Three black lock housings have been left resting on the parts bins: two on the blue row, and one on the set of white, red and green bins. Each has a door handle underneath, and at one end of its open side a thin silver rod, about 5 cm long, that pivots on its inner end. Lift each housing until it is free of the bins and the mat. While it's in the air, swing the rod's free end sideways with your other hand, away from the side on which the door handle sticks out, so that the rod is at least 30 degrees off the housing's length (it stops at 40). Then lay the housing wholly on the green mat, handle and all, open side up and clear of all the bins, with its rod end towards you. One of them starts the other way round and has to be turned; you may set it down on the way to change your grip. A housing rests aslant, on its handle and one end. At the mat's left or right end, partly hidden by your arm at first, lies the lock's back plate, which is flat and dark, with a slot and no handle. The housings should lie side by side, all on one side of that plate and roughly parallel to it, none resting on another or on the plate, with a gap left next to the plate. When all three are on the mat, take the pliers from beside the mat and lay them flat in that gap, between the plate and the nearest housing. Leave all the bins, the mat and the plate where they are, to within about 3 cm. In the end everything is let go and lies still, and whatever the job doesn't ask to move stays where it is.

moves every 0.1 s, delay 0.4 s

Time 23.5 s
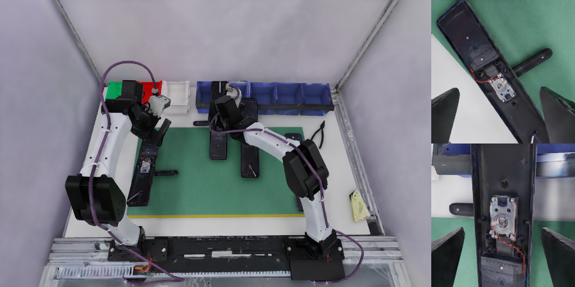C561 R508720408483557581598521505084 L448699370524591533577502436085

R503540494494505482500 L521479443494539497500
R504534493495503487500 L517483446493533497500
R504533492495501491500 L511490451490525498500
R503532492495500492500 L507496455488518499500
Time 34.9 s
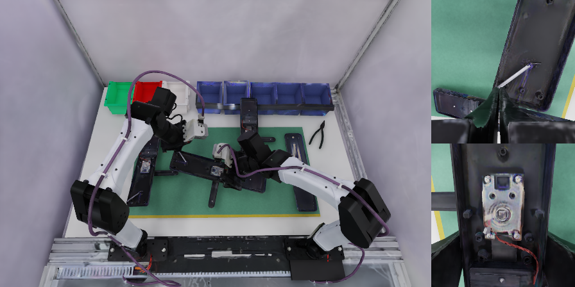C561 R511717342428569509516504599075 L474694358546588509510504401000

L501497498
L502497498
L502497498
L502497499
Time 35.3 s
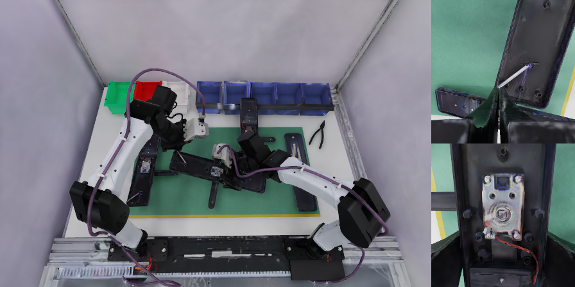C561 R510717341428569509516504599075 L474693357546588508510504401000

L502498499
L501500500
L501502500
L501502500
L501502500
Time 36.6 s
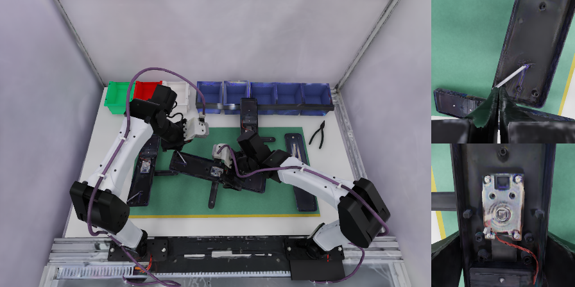C561 R510717341428568509516505599075 L475692356547588507510503401003

R473497538500493499490 L487493500502486498540
R467494547501491500490 L487495498503487498530
R463492555500491500490 L491497497503492499508
R463493557499490500490 L494498499503495500500
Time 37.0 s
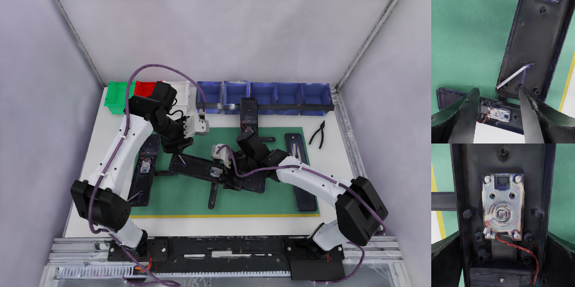C561 R509719343429570505514507599075 L475690358547588508513502401054

R464494554499491500490 L496500502503497501500
R467495549500491501490 L495501502502497501500
R476510535500492502490 L495501501502498501500
R483523523500494504490 L495501501502498501500
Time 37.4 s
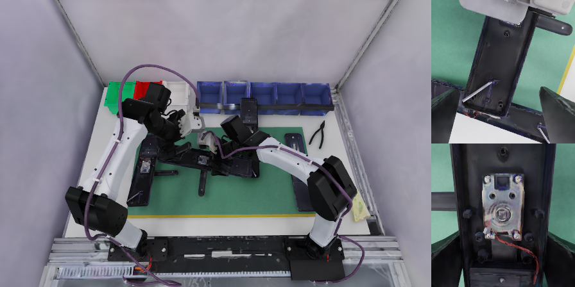C561 R495719360428570501507506600075 L473689357548587512521502402084

R494535508498496503490 L495501501502498501500
R499539501497497503490 L495499501502498501500
R501534499499498504490 L496498501
R502528497499498504490 L498499501
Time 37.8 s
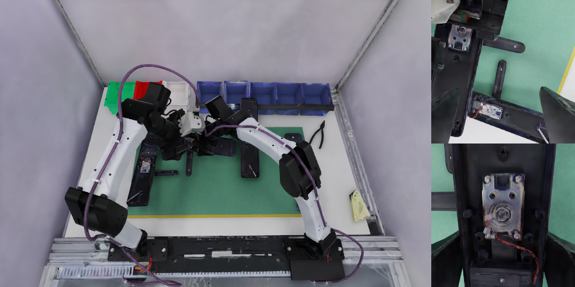C561 R484723376426567499500502600075 L473689357548587513522502403084

R502518498499498504490
R502514499
R504513501
R505513500
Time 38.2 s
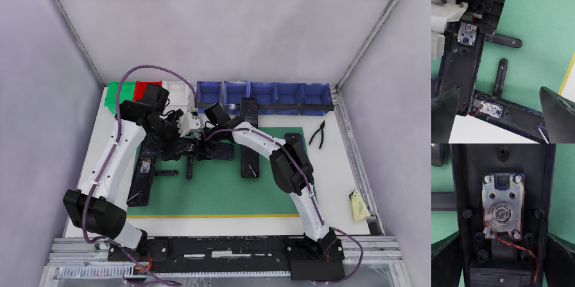C561 R484735375425566495499506600074 L471688357548587515524504403084

R506513500
R507514500
R507514500
R507514499499501497490
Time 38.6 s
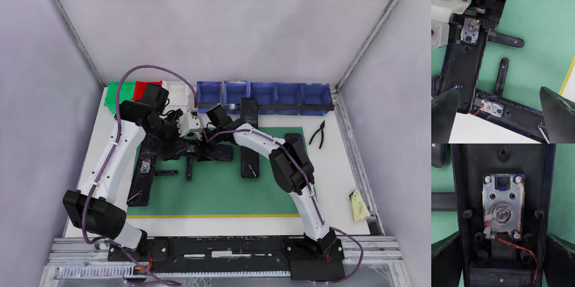C561 R483735375423564495498506600074 L471689357547587516524504403084

R506513499499501497490
R507513499499501496490
R507513499500501495490
R507512499500501495490
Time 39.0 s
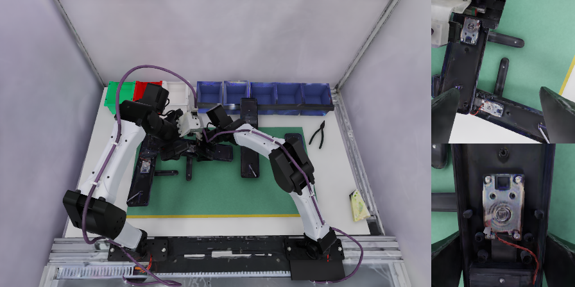C561 R483735375422563495498506600074 L471689357547587516524504403084

R507512499500501495490
R508512500500501495490
R507512499500501495490
R507511499500501495490
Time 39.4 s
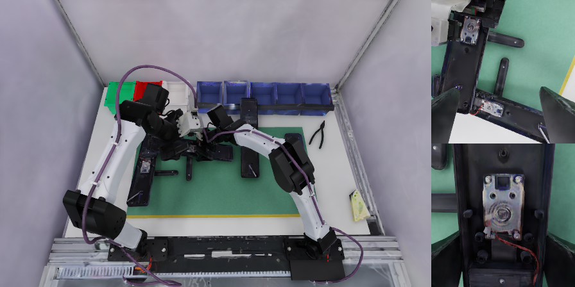C561 R483735375422562494498506600074 L471689357547587516524504403084

R507511499500501495490
R507510499499500496514
R507510499499500496511
R506510498499500496511
R504508493495501497500
R503506492493502498500
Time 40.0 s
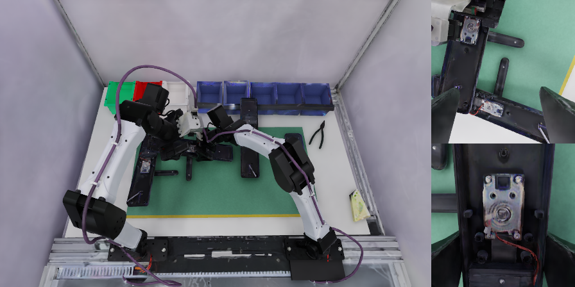C561 R483735375422562495497506600074 L471689357547587516524504403085

R502505493493502499500
R502504493493502499500
R502501492493501499500
R503498491493501499500
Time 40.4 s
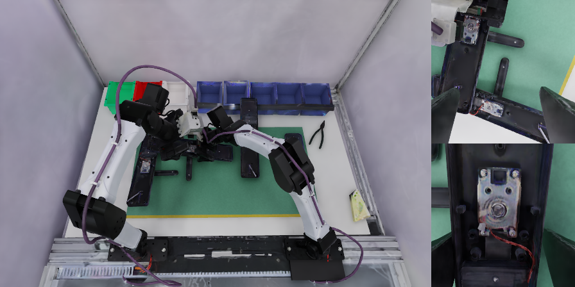C561 R484737377424565497496500600085 L471689357547587516524504403085

R505488493494500499500
R506477494496500500500
R508461500497502501500
R509443508500504502500
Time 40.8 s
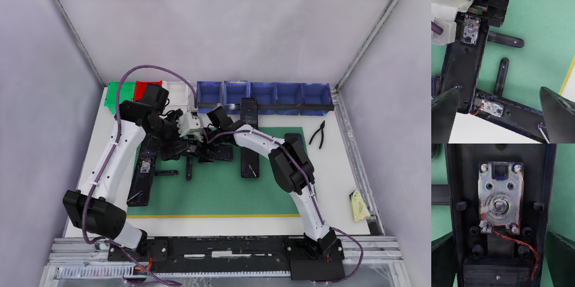C561 R485738376425566496497503600085 L471689357547587516524504403085

R518438517502517500500
R524436525505529498500
R534442529506540495500
R540453529505547493500
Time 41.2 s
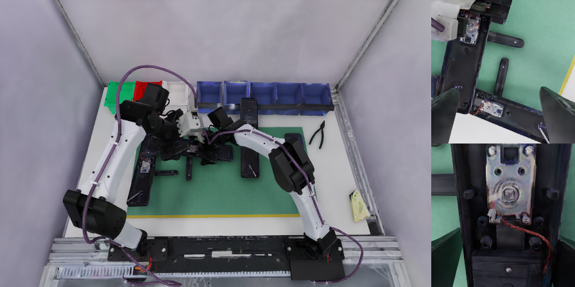C561 R489737374429570493500510600085 L471689357547587515524504403085

R543464531505550491500
R546471531504552490500
R547471532505552490500
R550469529505553490500
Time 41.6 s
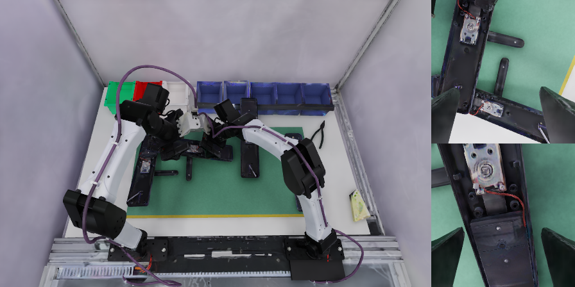C561 R499726379438576517533506594085 L471689357547587515524504403085

R553467526505553489500 L503504503499501500500
R552462525506553489500 L505509507497502500500
R550457527507552489500 L512522517493505501500
R550462526507552488500 L519532526490507502500
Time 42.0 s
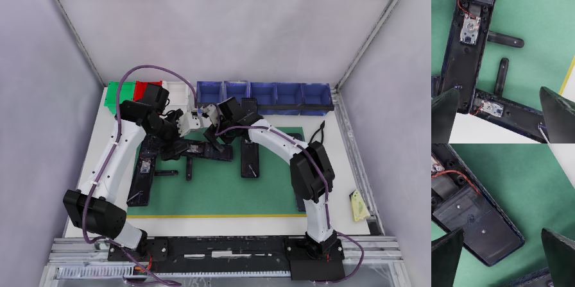C561 R512726386464584540571497570085 L471689357547587515524504403085

R547474524505548488500 L527540537487509502500
R546487520502544488500 L534543542485512502500
R540498515502534491500 L534540542486512501500
R534501512503526494500 L532537538487511500500
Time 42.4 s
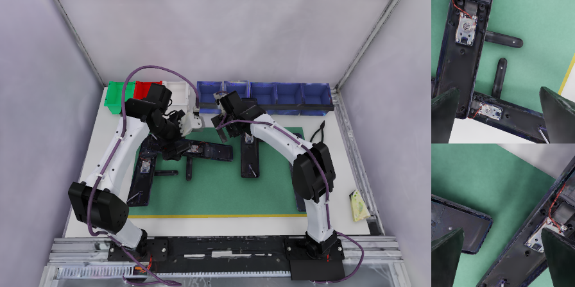C561 R522716393490583554592487537085 L472697360545589507523496403085

R527501505503516496500 L525527523491509499500
R519500504503510498500 L519518512495507498500
R511498503503506498500 L511505498497505498500
R507497502503504499500 L508496494500503497500
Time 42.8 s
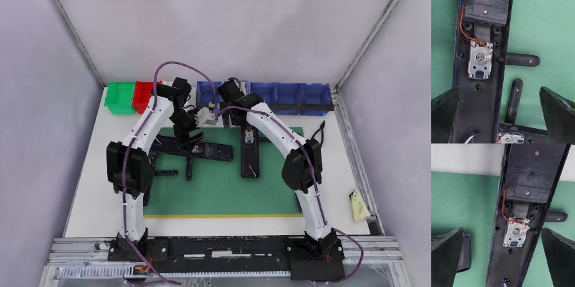C561 R533716399518583553597478502085 L483717378541590487515479403085

R504492505504503500500 L506491496501503497500
R504492505504503500500 L505491496501502497500
R504491505505503500500 L504489497502502497500
R504491505505503500500 L505489498502502497500
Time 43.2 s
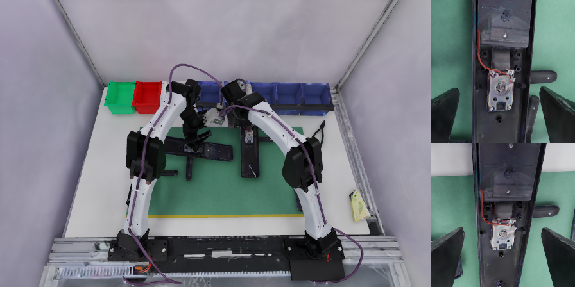C561 R535718399521583551597476499085 L486722379540590481512474404085

R503492505504503500500 L505489498502502497500
R502490505504502501500 L505489498502502497500
R500490505504502501500 L504489498502502497500
R499490504503501501500 L503489499502502497500
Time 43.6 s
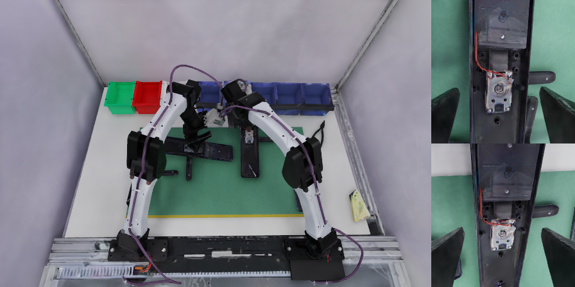C561 R536719399522583551597475498085 L485723378539590480512473404085

R498491503503500501500 L502490500503501498500
R497491502 L500492501
R497492502 L500495500
R498492501
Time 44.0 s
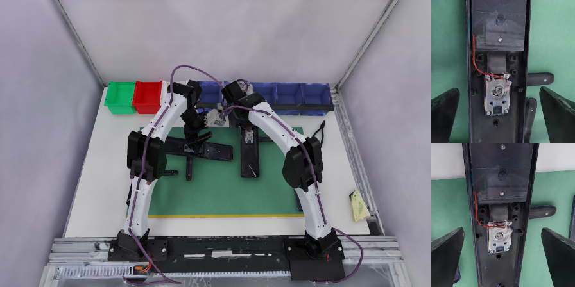C561 R537719400524582552597474495085 L487722378541589480510474404085

R498493501 L499504499
R499494501 L499505499
R499496500 L499504499
L499504500
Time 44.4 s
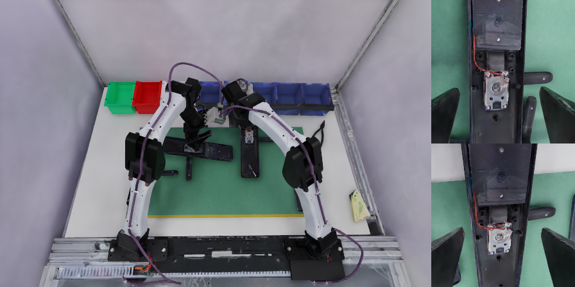C561 R537718400524582553597475495085 L487719378542589482509476403085

L499504500
R500502500 L499503500
R500503499 L500503500
R500503499 L500503500
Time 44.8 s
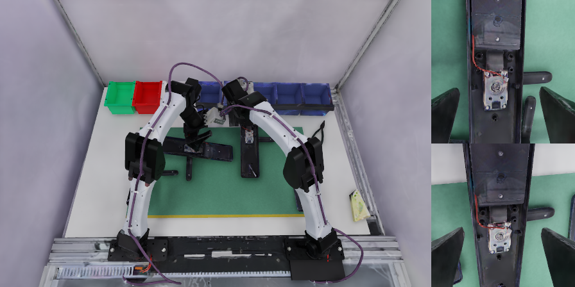C561 R537716401523581554597476494085 L487719378542589482509476403085

R500503499 L500503500
R500503499 L500503500
R500502500 L499503500
R500502500 L499503500
R501502500 L500503500
R500502499 L501506500499501500500
R500502499 L502509501500502500500
R500502499 L503516501
R501502500 L504521501500504500500
R500502500 L504524502500503500500
R500502499 L503524504501503499500
R500502499 L502522504
R500502499 L502520503
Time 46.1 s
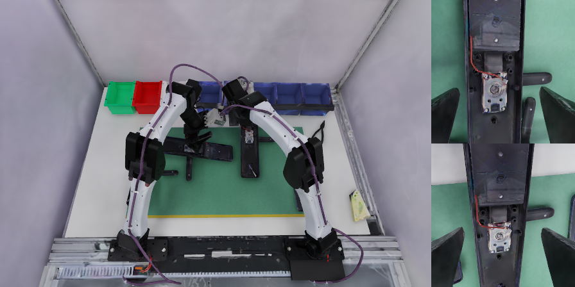C561 R537716401523581554597476495085 L487723377541589480508474404085

R500502500 L502517503503501499500
R500502499 L502515502504501499500
L503514504510503498500
R500502500 L503513509518504498500
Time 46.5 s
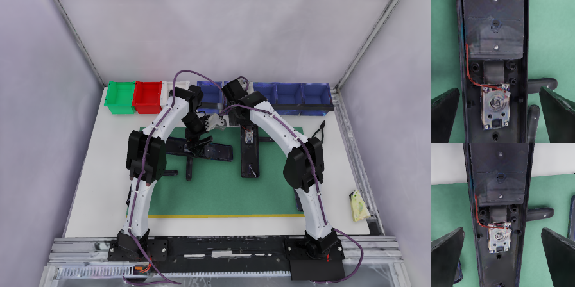C561 R537716401523581554597476495085 L487728376541589478507473404085

L503505509522506497500
L503495513526506497500
L504488515521505497500
L504487513516504498500
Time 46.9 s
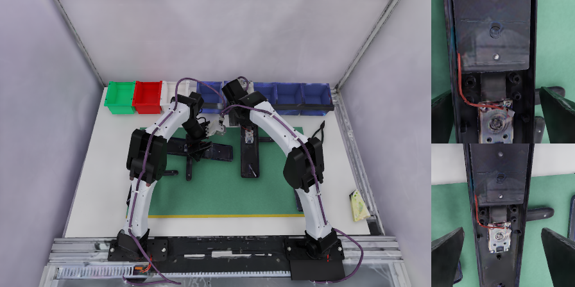C561 R537716401523581554597476495085 L487738373540589477506472404085

L504485512510503498500
L502486510508502499500
L501486509507501499500
L501486509507501499500
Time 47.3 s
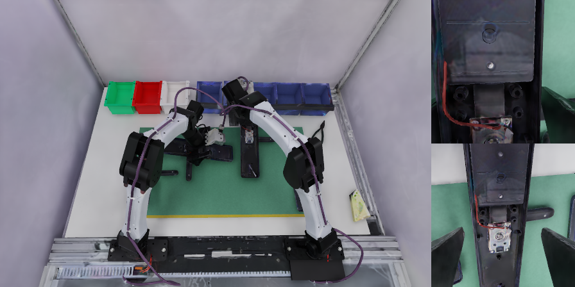C561 R537716401523581554597476495085 L487740374540591490502488401085

L501487508506501500500
L500491506504500500500
R500502499 L500496503
R500502499
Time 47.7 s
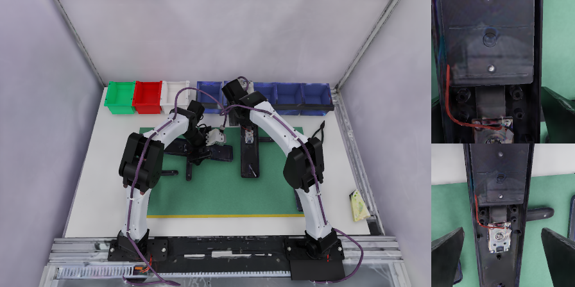C561 R537716401523581554597476495085 L488739375541591492501490400085

R500503499
R500502499
R500502499
R501502499
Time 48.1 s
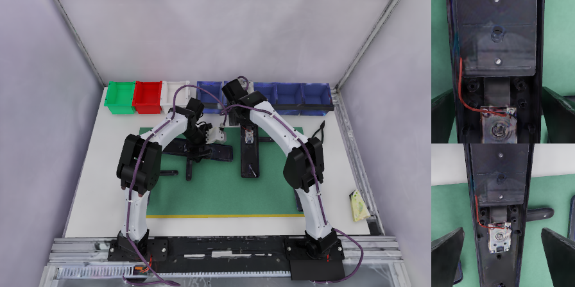C561 R537716401523581554597476495085 L488736376541591495500494400085

R501502499
R501502499
R500502499
R500502499
R500502499
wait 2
L499502499
L499503499
L499503499
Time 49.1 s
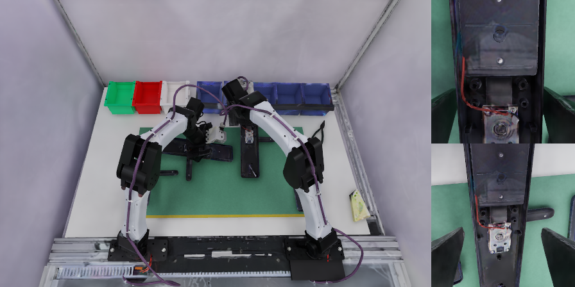C561 R537716401523581554597476495085 L488736376541591496500495400085

L499502499
L499502499500500500460
L500502499500500500460
L500502499500500500460
L500502501500500500460
L500502500500500500460
L500502500500500500460
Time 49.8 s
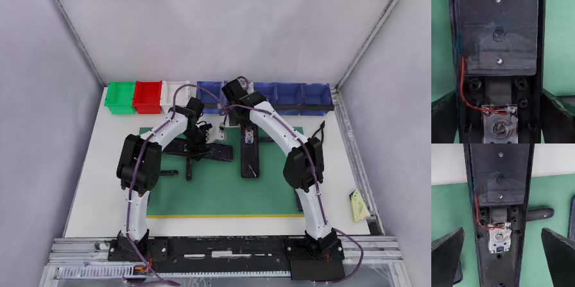C561 R537716401523581554597476495085 L488736376541591495501494400074

L500502500
L500502500
hold
hold
